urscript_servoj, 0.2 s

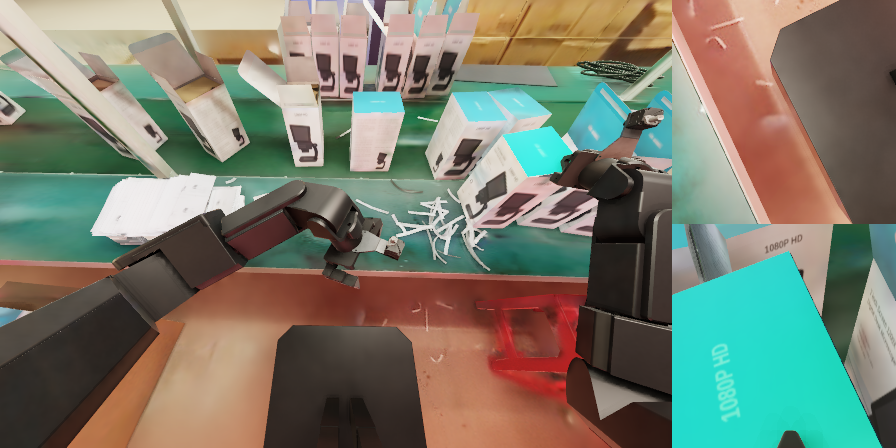R joints -6 29 -18 -101 -26 -3 52, 577 -468 266, 87 -22 -45, -24 -97 0, 0. L joints 36 -19 -61 100 55 -53 -79, 374 -29 164, -21 -42 -88, -90 44 0, 99. Torso joints 40. Base. Camera 218 25 600, 50 2 -86, 1 -100 -1
servoj([-0.1123, 0.4979, -0.3171, -1.7699, -0.4535, -0.0453, 0.9035]) # right
rq_move(255) # right
servoj([0.6295, -0.3310, -1.0639, 1.7379, 0.9597, -0.9222, -1.3869]) # left
rq_move(2) # left
set_torso([0.040])
set_base([0.000, 0.000, 0.0000])

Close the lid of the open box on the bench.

servoj([-0.0992, 0.4978, -0.3168, -1.7336, -0.4536, -0.0311, 0.8551]) # right
set_base([0.000, 0.000, -0.0007])
